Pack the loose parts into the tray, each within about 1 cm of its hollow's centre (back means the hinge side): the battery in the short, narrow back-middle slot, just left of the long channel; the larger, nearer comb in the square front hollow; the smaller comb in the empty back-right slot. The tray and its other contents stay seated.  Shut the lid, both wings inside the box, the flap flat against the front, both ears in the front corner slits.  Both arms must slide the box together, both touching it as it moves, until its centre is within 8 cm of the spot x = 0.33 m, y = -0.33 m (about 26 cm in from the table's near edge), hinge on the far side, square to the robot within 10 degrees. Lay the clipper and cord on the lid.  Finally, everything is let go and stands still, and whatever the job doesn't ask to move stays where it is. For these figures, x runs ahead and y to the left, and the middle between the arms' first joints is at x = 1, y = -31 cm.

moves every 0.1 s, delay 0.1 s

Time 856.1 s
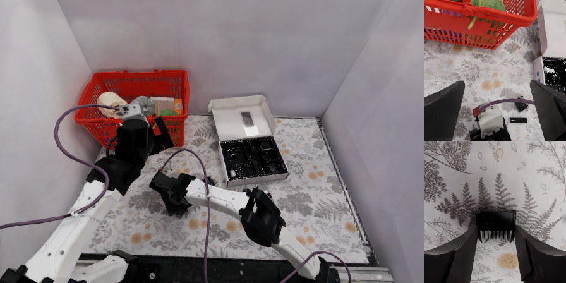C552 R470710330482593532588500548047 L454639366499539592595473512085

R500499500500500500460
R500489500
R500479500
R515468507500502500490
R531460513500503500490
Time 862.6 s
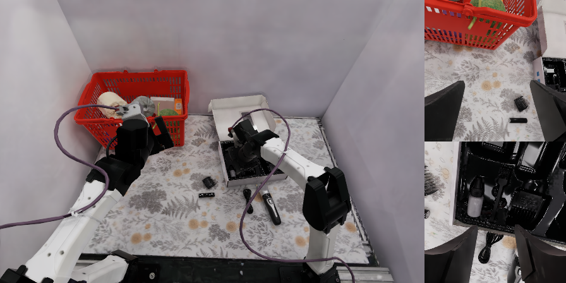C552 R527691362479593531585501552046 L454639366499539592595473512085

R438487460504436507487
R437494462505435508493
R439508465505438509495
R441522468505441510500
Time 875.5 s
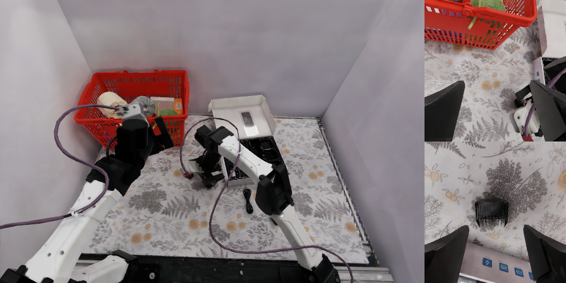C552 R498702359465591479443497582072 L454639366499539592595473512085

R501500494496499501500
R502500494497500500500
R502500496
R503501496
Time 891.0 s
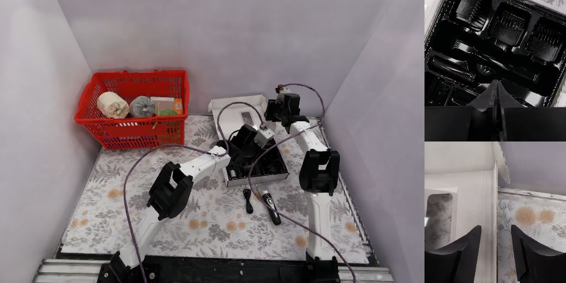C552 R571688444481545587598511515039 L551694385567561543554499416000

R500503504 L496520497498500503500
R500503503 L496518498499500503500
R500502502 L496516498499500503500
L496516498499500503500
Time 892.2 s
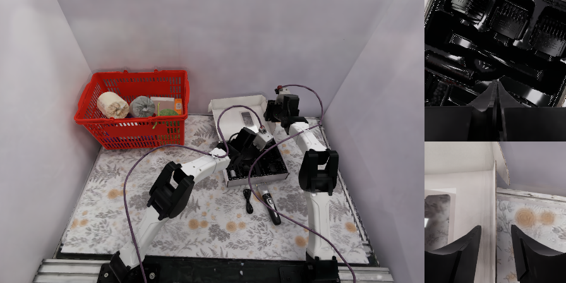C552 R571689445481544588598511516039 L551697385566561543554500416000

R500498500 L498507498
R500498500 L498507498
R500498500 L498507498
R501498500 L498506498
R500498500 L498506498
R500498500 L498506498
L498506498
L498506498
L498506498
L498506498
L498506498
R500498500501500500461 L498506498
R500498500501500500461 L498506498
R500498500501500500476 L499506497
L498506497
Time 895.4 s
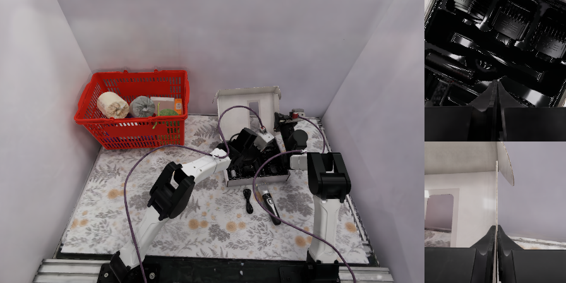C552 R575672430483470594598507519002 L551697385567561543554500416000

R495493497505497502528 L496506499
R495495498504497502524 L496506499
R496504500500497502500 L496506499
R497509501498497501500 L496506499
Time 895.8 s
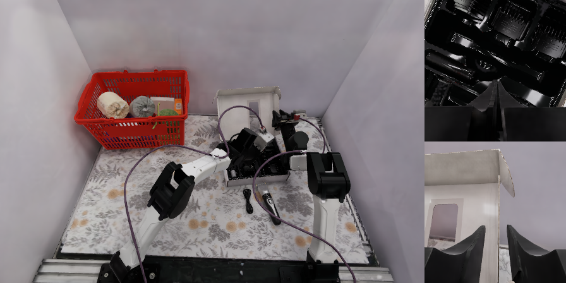C552 R574667429483462591598507521029 L551697385567561543554500416000

R498511502496498500500 L496506499
R498512503496499500500 L496506499
R499512504486499497500 L496506499
R500511504475499494500 L496506499
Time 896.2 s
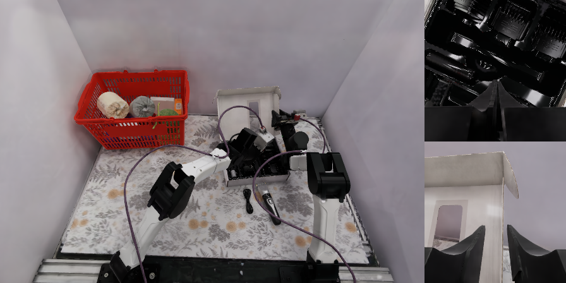C552 R573668429481464591597507523029 L551697385567561543554500416000

R500507504462498490500 L496506499
R501491502455497487500 L496506499
R502481501451496484500 L496506499
R503486497446496483500 L496506499
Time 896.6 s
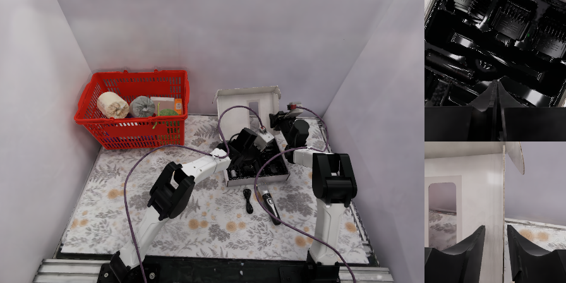C552 R572669433477499597597510523029 L551697385567561543554500416000

R505507490443496482500 L496506499
R505522483439496482500 L496506499
R504530480449497485500 L496506499
R504541475456497488500 L496506499
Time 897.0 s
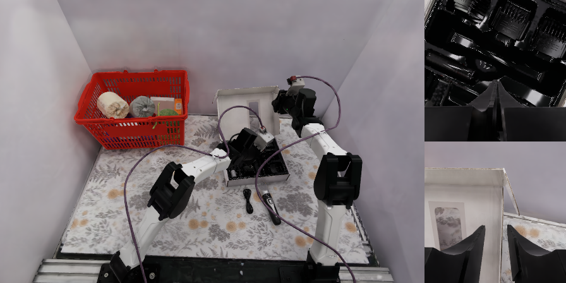C552 R572659438476527593597507523029 L551697385567561543554500416000

R503548469464498491500 L496506499
R505542469473498493500 L496506499
R504528476484499494500 L496506499
R504511487492499495500 L496506499
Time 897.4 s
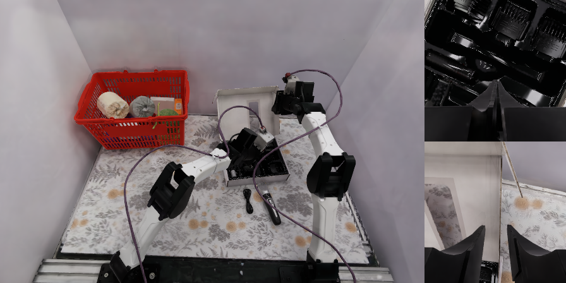C552 R573670432477554581597510522029 L551697385567561543554500416000

R503502494497499496500 L496506499
R503500496499499496500 L496506499
R503498498500499497500 L496506499
R502498500 L496506499
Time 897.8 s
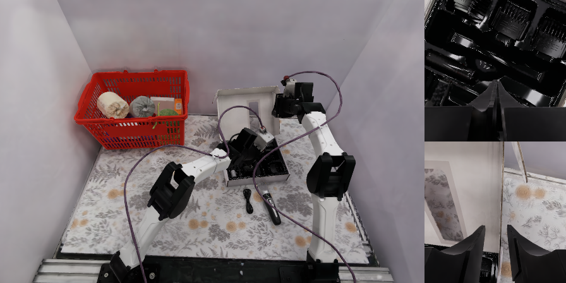C552 R573671430477557579597508523029 L551697385567561543554500416000

R502497500 L496506499
R501496501 L496506499
R501498501 L496506499
R500499501 L496506499
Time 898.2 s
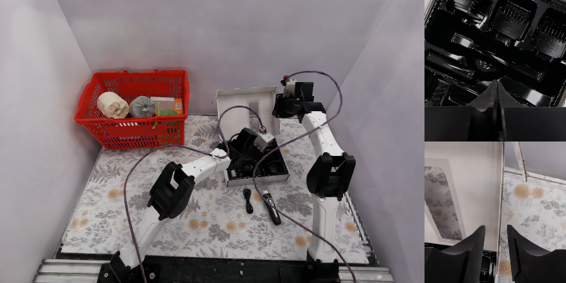C552 R574671430477557579597507523029 L551697385567561543554500416000

L496506499
R500499501501500500471 L496506499
R500499501501500500471 L496506499
R500499501501500500482 L496506499
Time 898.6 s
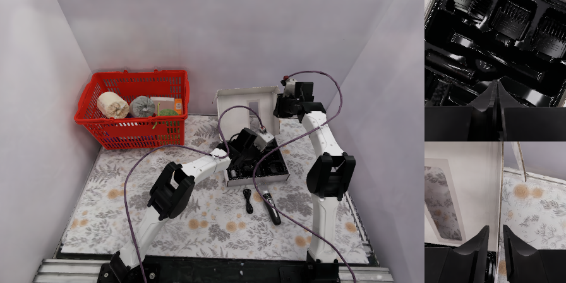C552 R574671430478557579597507522002 L551697385567561543554500416000

L496506499
L496506499
L496506499
R500497497505500501499 L496506499
R501495493509500502499 L496506499
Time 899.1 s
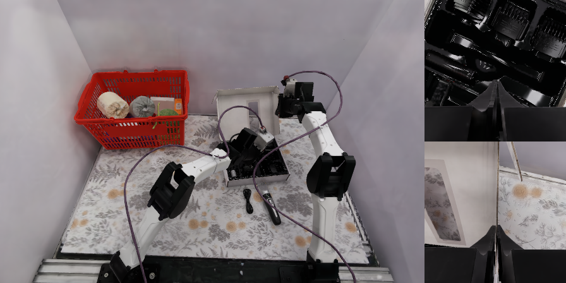C552 R574671430478556580597507522002 L551697385567561543554500416000

R502493484516500503499 L496506498
R502491479521499504499 L496506498
R502491473526498505499 L496506499
R502492471528498505499 L496506498
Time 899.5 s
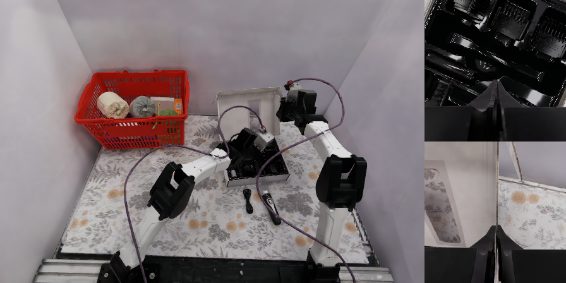C552 R575669425478538590598504522002 L551697385567561543554500416000

R502495469529497506499 L496506498
R502498469529497506499 L496505498
R503501468530497506499 L496506498
R503504468530497506499 L496506498
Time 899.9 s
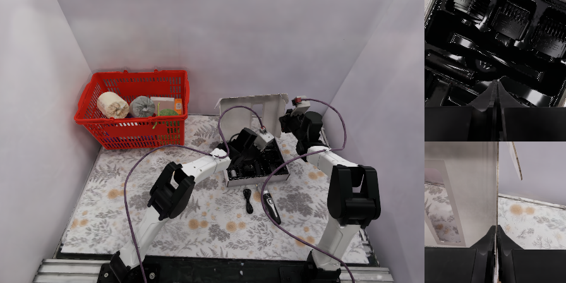C552 R576667415477507597597502523002 L551697385567561543554500416000

R502506470528497506499 L496506498
R502508473526498505499 L496506498
R500508480521497504499 L495506499
R500508484516498503499 L495506499
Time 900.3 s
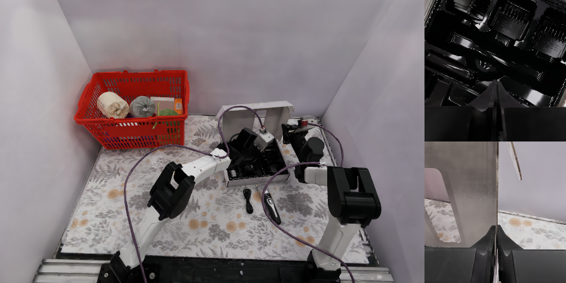C552 R577669407477480595597499524002 L551697385567561543554501416000

R500506490509498502499 L495506498
R499505493504498501499 L495506498497500502500
R499504496 L495506498497500502500
R499504497 L495506498497500502500
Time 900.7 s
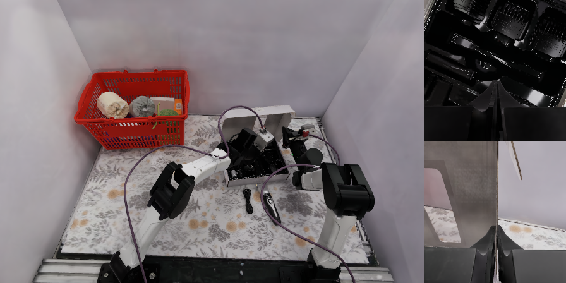C552 R578669405476472593597499524002 L551697385567561543554501416000

R499504497 L496505498
R499504497 L496505498
R499504497 L496505498
R499504498 L496505498
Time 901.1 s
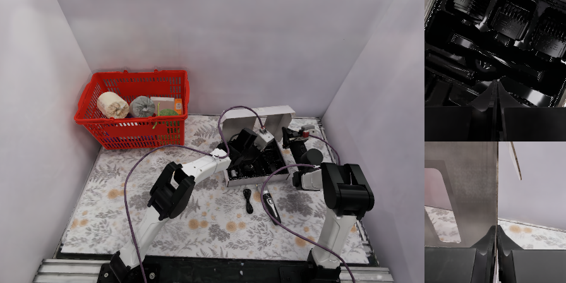C552 R578670405476472593597499525002 L551697385567561543554501416000

R498503499 L496505498
R498503499 L496505498
R498503500 L495505498
R498503500 L495505498
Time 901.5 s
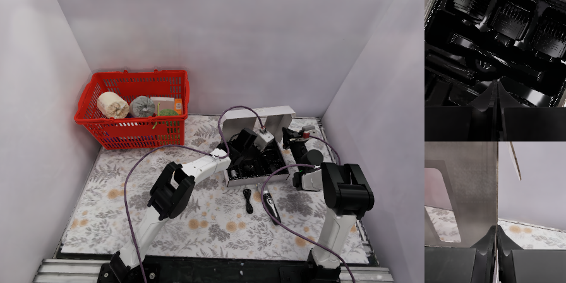C552 R578670405476471593597499525002 L551697385567561543554501416000

R498503500 L495506498
R498503500 L495505498
R498503500 L495505498
R498503500 L495505498
R498503500 L495505498
R499503500 L495505498
R499503500 L495505498
R500503500 L495506498
R500503500 L495505498
R500503500 L495505498
R499502500 L495505498
R500503500 L495505498
R500503500 L495505498
R501503500499501501529 L495505498
R500502500499500501529 L495505498
R501502501500501501524 L495505498
R504496503501503501500 L495505498
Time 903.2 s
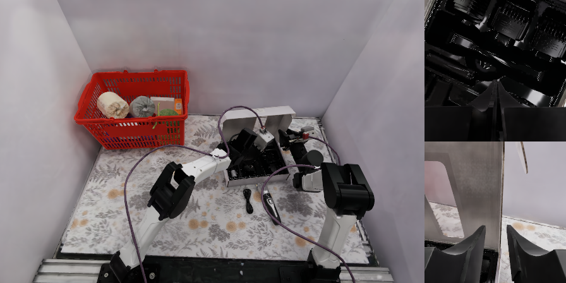C552 R577672404473474592596499528029 L551697385567561543554501416000

R505494503502503501500 L495505498
R505492503503503501500 L495505498
R505492503503503501500 L495505498
R504492503503503501522 L495505498
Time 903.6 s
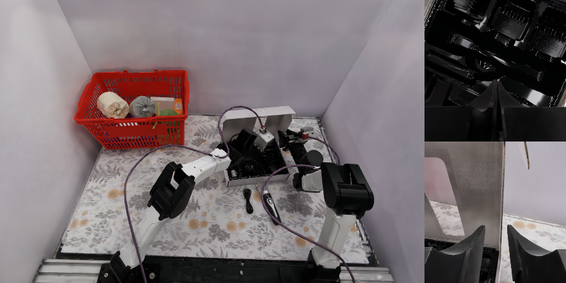C552 R577672404473474593596499527029 L551697385567561543554501416000

R504493502503502501522 L495505498
R502493502502501501516 L495505498
R501493501 L495505498
R500493501 L495505498
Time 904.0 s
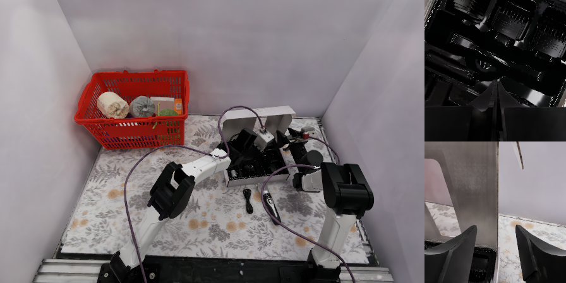C552 R578672404475473593597499525051 L551697385567561543554501416000

R500494501 L495505498
R499495500 L495505498
R501497498501500500521 L498488500501500499500
R504499496501500500521 L501471501504500496500
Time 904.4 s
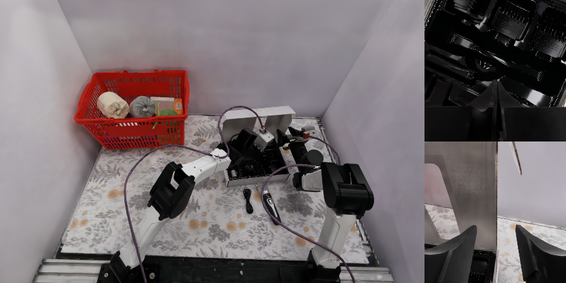C552 R578671405475472593597499525057 L551697385567561543554501416000

R504496496500501500528 L501459501505500495500
R503493496499501500514 L500447501507500493500
R503488495498502500510 L500440501508500492500
R504481495497503500500 L500432501509500491500
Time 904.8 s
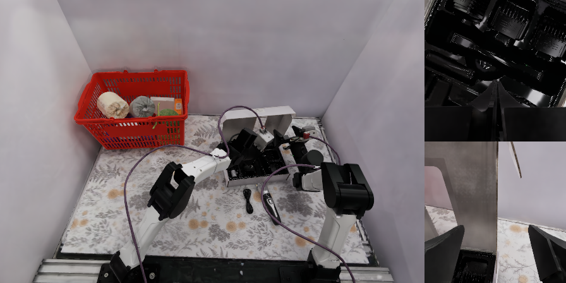C552 R578670405476472593597499525084 L551697384566562543554500416000

R505473494497504500500 L502427502510500490500
R505469493497505500500 L504422505512500488500
R505471493496506500500 L499416502520496487531
R505476494495506499500 L494410499527492486531
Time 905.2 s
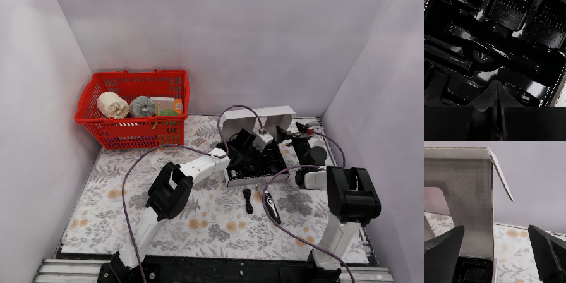C552 R580661404480471594598500521084 L548697382565564541554500416004

R506480495494506499500 L483404499537484484540
R504481496494505498500 L480392506547478480534
R502484497495504498500 L475387512553470475540
R500486497496503498500 L469384518556464472535
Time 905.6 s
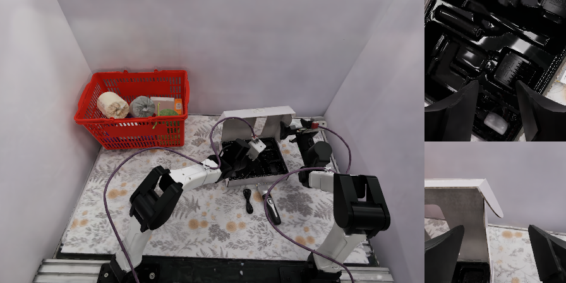C552 R582655403485474595599502516084 L536694375555556562565519426065

R498491497497502498500 L464383525555457467519
R498495497498501498500 L458382525553452464508
R497494497 L454380525547451461500
R498492497 L450381522542450459500
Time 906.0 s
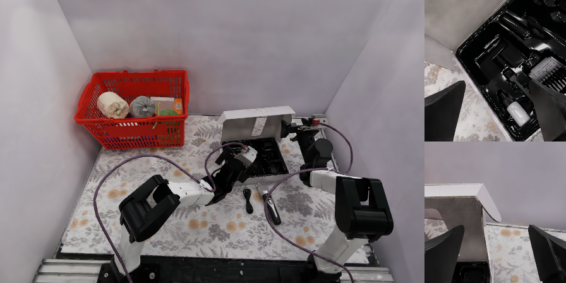C552 R582655403487477596599503514084 L524682379531519593587534464084

R497492497 L456394520534456461500
R497492497500500497500 L464411518526461465500
R497491497 L478424512520474471500
R498492497 L487432506517484476500
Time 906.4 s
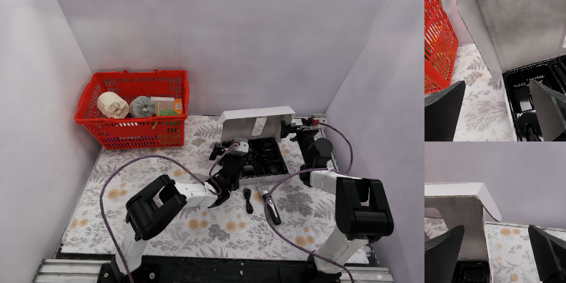C552 R582654403487477597599502514084 L515668385496495600598520505084

R500495499 L491441500514492480500
L495447500512496483500
R500503501 L498449500512498484500
R500503500 L500450501512499485500
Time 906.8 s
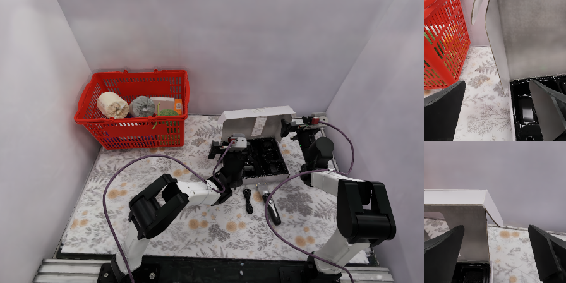C552 R581653402486477596599500514084 L512665385489493599598516512084

R500502500 L500452500511499486500
L499460499509500488500
L498471498506500492500
L498481498504500495500
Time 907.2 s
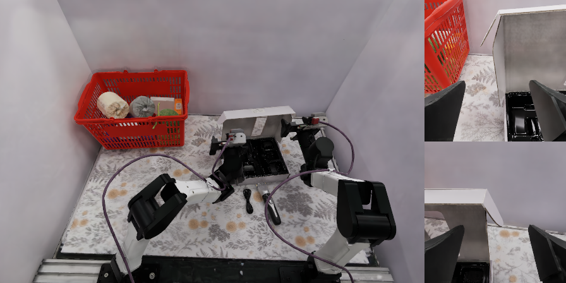C552 R581653402486477596599500514084 L512656385486486598599504514084

L500492499
L501502500
L502506501
L502506500
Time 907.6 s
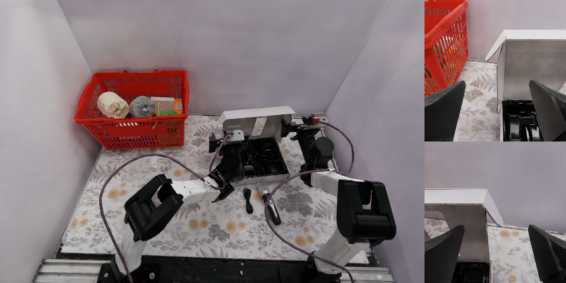C552 R581653402486477596599500514084 L511652385486484598599500515084

L502506501
L501506501
L501506501
L501506501
L501506500
L501506500
L501505501
L501505500
L501504500
L501504500
L501504500
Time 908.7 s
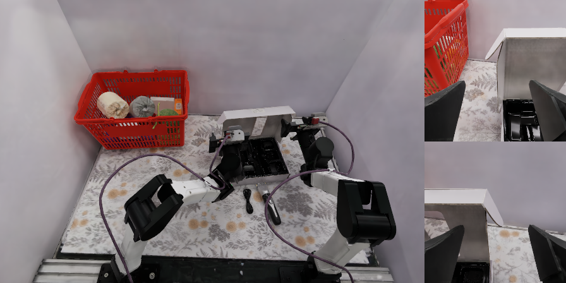C552 R581653402486477596599500514084 L512653385486484598599501515084

R499501504 L500503515
R498501508 L498502529500501501500
R497500511 L497501538
R497500513 L495499540500502501500
R497503510 L499498527
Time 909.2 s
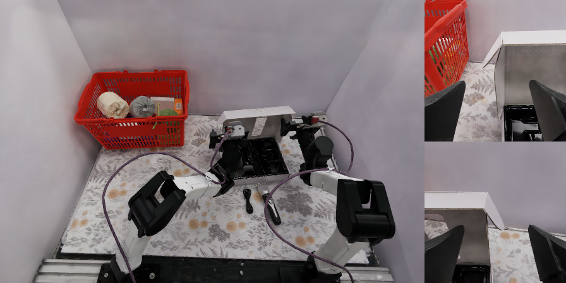C552 R581651404486476596599500514084 L510654394484485598599504516084

R497505506 L505498515500504499500
R495506504 L510499506501504498500
R494506504 L510498504501503498500
R494506503 L511498504501502497500
